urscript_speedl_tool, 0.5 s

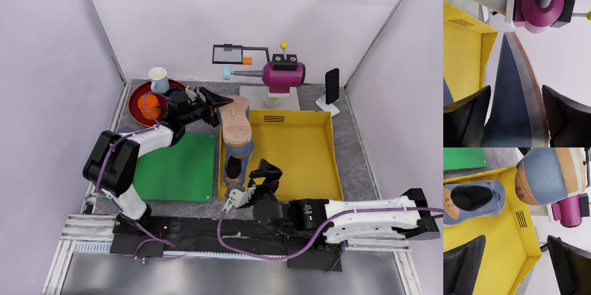R 116 669 299, -40 28 87, 30 -86 41, 83. L 31 668 553, 82 13 55, 8 -99 13, 69. Camera 903, 1 86 50, 100 -2 0

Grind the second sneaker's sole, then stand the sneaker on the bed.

speedl(in_tool([-0.016, 0.004, 0.011, -0.12, 0.16, 0.68]), a=5) # right
rq_move(0) # right
speedl(in_tool([0.005, 0.020, -0.007, 0.00, 0.13, 0.12]), a=5) # left
rq_move(156) # left
